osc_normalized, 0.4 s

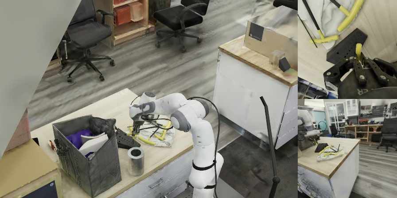R 620 -1 110, 22 20 -95, -81 59 -7, 13. Camera -909 1232 1827, 60 -54 -59, -66 -75 1

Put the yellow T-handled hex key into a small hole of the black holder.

[-0.014, -0.004, 0.008, -0.004, 0.009, 0.000, -0.04]
